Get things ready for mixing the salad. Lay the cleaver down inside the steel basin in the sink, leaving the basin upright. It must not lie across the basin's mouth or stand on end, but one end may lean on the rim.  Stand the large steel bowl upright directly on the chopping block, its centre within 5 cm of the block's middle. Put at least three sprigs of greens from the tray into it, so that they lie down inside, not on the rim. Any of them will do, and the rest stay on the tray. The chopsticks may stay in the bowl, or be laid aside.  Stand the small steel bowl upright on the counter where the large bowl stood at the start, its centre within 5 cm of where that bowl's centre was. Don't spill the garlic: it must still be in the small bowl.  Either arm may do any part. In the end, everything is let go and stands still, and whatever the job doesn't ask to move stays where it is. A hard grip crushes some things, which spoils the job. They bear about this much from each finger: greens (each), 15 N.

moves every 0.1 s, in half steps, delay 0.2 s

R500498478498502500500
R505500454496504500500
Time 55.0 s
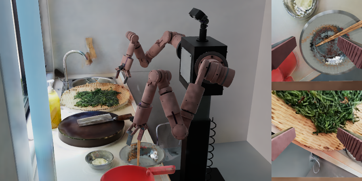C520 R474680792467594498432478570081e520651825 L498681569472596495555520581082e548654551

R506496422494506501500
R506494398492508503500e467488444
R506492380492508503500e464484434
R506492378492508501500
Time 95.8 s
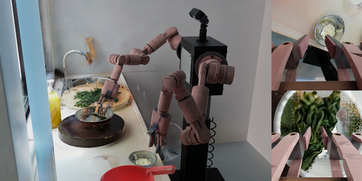C520 R453684658466585459406469514022e516624747 L522679555486597518441477578037e568650534

hold
R500500500500500500515
R500500500500500500515
R500500500500500500511
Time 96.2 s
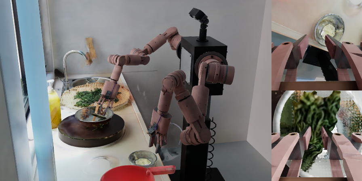C520 R453685658466585459406469514026e516624747 L522679555486597518441477578037e568650534

hold
hold
hold
hold
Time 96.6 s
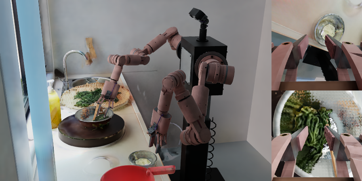C520 R453685658466585459406469514036e516624747 L522679555486597518441477578037e568650534

R505480507
R511460513
R511438529
R514424542
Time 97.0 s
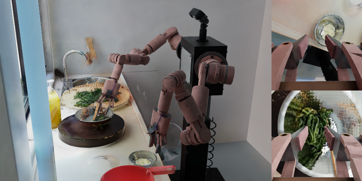C520 R454682659466585459406470514036e515625748 L522679555486597518441477578037e568650534

R501442568506496499500
R493464590511490495500
R485484609513488493506
R480496621515488493506
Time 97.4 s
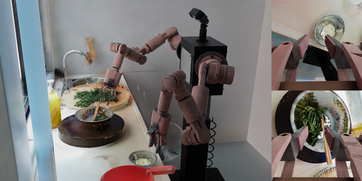C520 R456669674470587461405471509036e510625757 L522679555486597518441477578037e568650534

R477502626515490493505
R477502626515488493500
R479506627515488493500
R479510627515488493500
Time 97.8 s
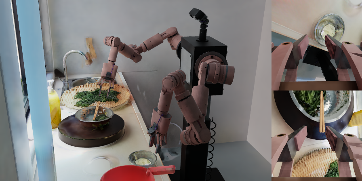C520 R453668696477592468403475498041e503625769 L522679555486597518441477578037e568650534

R479516625515488493505
R479520625515490493505
R481524625515490493505
R481528625515488493500
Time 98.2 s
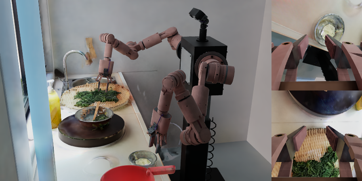C520 R449671726486596478403482484045e499624785 L522679555486597518441477578037e568650534

R482532623515488493500
R482534623515490493500
R484536621515490493500
R484538621515490493500
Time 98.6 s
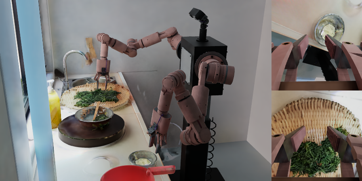C520 R446677749491599486404488474046e497623796 L522679555486597518441477578037e568650534

R485538613513490493505
R485536607513492493505
R490526581511494495500
R492518558506496497500
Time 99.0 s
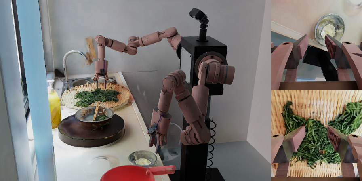C520 R443685773497600495406496465049e498622806 L522679555486597518441477578037e568650534

R497508528
R499502508
hold
hold
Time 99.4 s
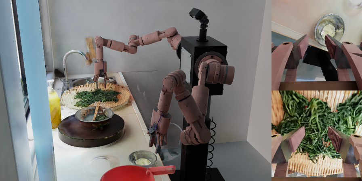C520 R441688784499600500407499463050e498621809 L522679555486597518441477578037e568650534

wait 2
R502518498
R503534494
R505550492502500498496
R505560492
R505554494
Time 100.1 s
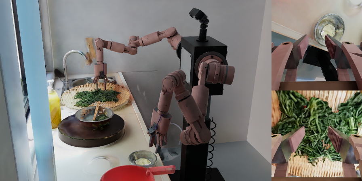C520 R441693783499600500407499463050e499623809 L522679555486597518441477578037e568650534

R504544498
R502530498
R502520500
R500510500500500500495
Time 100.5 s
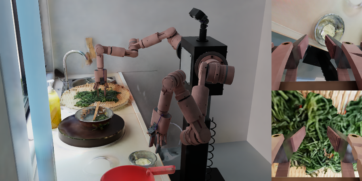C520 R442703782500600500407500463047e500627808 L522679555486597518441477578037e568650534

R500504500500500500495
R500500500500500500493
R500500500500500500493
R500500500500500500493
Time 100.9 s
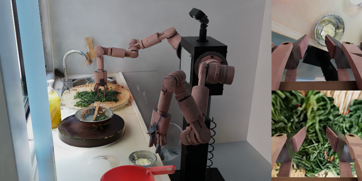C520 R442705782500600500407500463042e500628807 L522679555486597518441477578037e568650534

R500500500500500500493
R500500500500500500493
R500500500500500500493
R500500500500500500493
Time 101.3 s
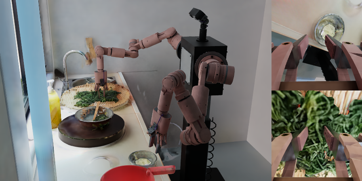C520 R442705782500600500407500463033e500628807 L522679555486597518441477578037e568650534

R500500500500500500493
R500500500500500500493
R500500500500500500494
hold
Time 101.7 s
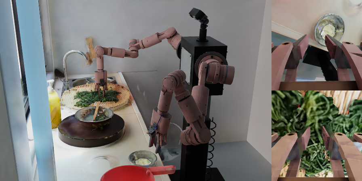C520 R442705782500600500407500463024e500628807 L522679555486597518441477578037e568650534

hold
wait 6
R500478498500500500495
R500458498500500500508
R499430490
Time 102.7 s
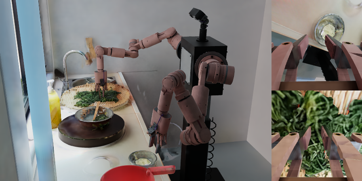C520 R442704782500600501407500463022e500627807 L522679555486597518441477578037e568650534

R500410484
R501416452494504503500
R506428424489508507500
R512442401487510507500
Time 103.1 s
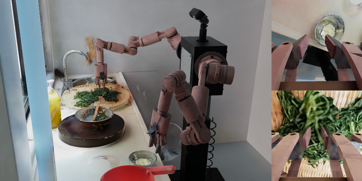C520 R443690779500600500407500464022e498622806 L522679555486597518441477578037e568650534

R514452385485512507500
R514456379485512509500
R514456379485512509500
R514462377485512509500
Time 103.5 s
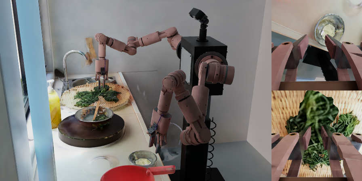C520 R445678757494599491404492473022e497621799 L522679555486597518441477578037e568650534

R515466373483512508500
R517474373483510506500
R517478373485510507500
R517484371485512507500
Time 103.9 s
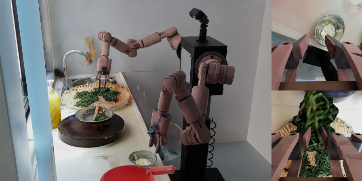C520 R448670731487597480403484484022e498622786 L522679555486597518441477578037e568650534

R519490369485512507500
R519496369485512507500
R521498371485512507500
R521500373485512507500
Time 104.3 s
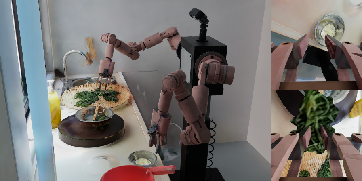C520 R451667703479593471403477496022e501623771 L522679555486597518441477578037e568650534

R519502371485510507500e542500422
R518510383487510507500e543502428
R519516393487512507500
R510538421492506503500
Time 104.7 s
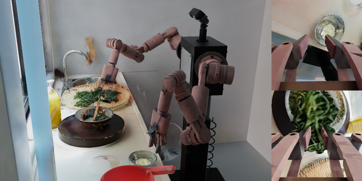C520 R454668677471588463404472508022e509623757 L522679555486597518441477578037e568650534

R503558446
R499558472
R499552486
R497536494
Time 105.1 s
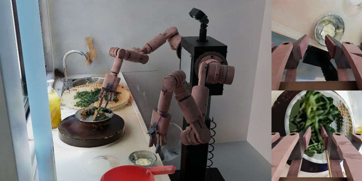C520 R454677662467586460405470513022e515623748 L522679555486597518441477578037e568650534

R498524498
R500510498
hold
hold
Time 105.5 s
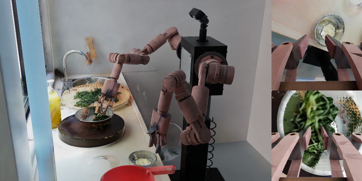C520 R454683660468586460405470513022e516624747 L522679555486597518441477578037e568650534

hold
hold
R500500500500502502515
R498500500500502500515
R500502500500500500510
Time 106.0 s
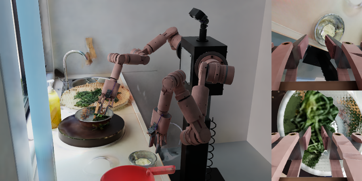C520 R454683660467586460406470513024e516624747 L522679555486597518441477578037e568650534

hold
hold
hold
hold
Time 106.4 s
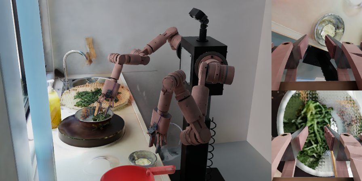C520 R454684660467586460406470514035e516624747 L522679555486597518441477578037e568650534

R505476507
R509452513
R515426530500500500506
R522408544500500500506
R523428575503512494508
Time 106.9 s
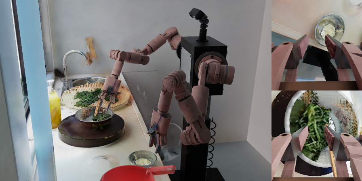C520 R457674663468586461405471514037e514625749 L522679555486597518441477578037e568650534

R524454599508524485505
R521476609510526483507
R521484611510526483505
R517494590507520487505
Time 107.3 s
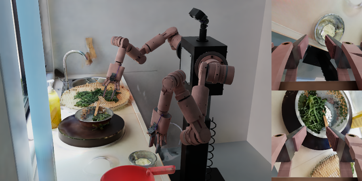C520 R462664680470590468405477524044e511625755 L522679555486597518441477578037e568650534

R512494563505514490500
R505498533503506494500
R499500508
hold
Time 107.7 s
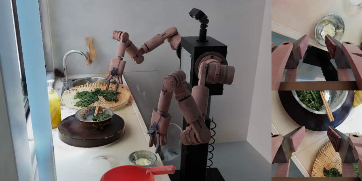C520 R466662697475594476408485535049e507626760 L522679555486597518441477578037e568650534

hold
hold
hold
hold
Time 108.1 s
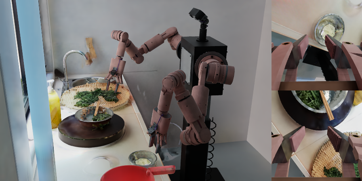C520 R466662697476594476408485535049e507626760 L522679555486597518441477578037e568650534

hold
hold
hold
hold
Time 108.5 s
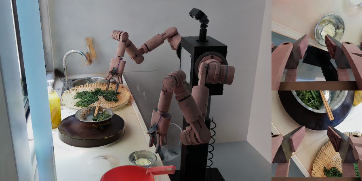C520 R466662697476594476408485535049e507626761 L522679555486597518441477578037e568650534

hold
hold
hold
hold
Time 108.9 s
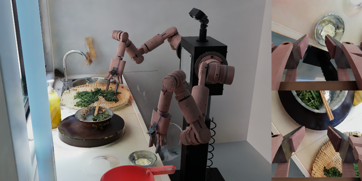C520 R466662697476594476408485535049e507626761 L522679555486597518441477578037e568650534

done
